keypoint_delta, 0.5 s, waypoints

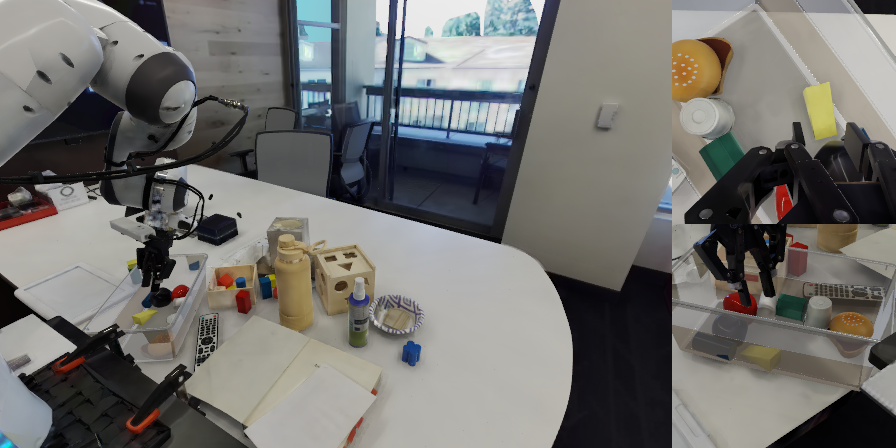R -510 551 764, -23 91 -33, -85 -2 52, 37. Camera 653, 0 44 90, 100 1 0

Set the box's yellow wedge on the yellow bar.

R487537501493499501501498496
